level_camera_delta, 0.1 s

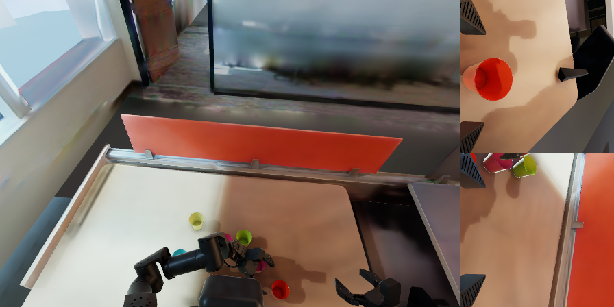R 463 974 265, -29 58 76, 95 6 31, 108. L 207 1122 270, 72 61 -32, -41 0 -91, 108. Camera 1241, 2 75 67, 100 -3 0

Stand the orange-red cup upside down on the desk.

L514511496500502500500
